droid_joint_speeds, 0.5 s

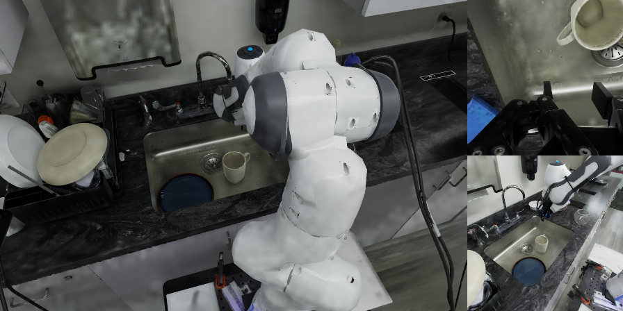R joints -41 6 33 -131 -13 147 10, 564 -85 109, 18 -8 -98, 18 98 -5, 47. Camera -179 170 868, 62 -17 -76, -26 -97 0

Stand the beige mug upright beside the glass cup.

[0.17, 0.17, 0.00, -0.04, -0.12, 0.08, 0.14, 0.47]
